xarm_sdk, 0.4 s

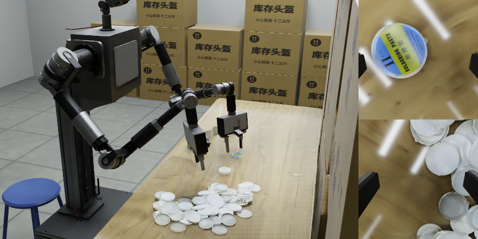R 507 -217 126, 14 10 -98, 58 -81 0, 64. L 563 161 45, 14 -10 -99, -57 -82 0, 77. Camera 953 -1675 868, -32 88 -34, 94 34 0
right.set_servo_cartesian([507.5, -217.4, 126.1, 179.9, -10.2, 35.7])
right.set_gripper_position(664)
left.set_servo_cartesian([563.4, 160.8, 44.9, -180.0, -9.8, -35.0])
left.set_gripper_position(795)

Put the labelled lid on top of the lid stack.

right.set_servo_cartesian([509.3, -220.4, 125.8, 180.0, -10.0, 35.8])
right.set_gripper_position(652)
left.set_servo_cartesian([568.4, 180.1, 44.3, -179.9, -10.2, -35.1])
left.set_gripper_position(788)
